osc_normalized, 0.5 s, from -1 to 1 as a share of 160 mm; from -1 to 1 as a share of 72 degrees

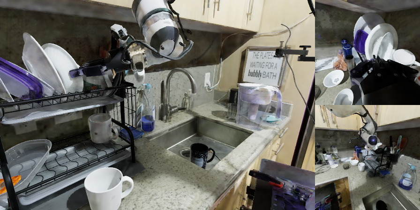R 721 227 391, 65 72 -26, 76 -64 12, 9. Camera 221 576 470, 49 -82 -30, -86 -52 2

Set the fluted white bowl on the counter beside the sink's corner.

[-0.259, 0.010, 0.173, 0.018, -0.128, 0.036, 0.99]
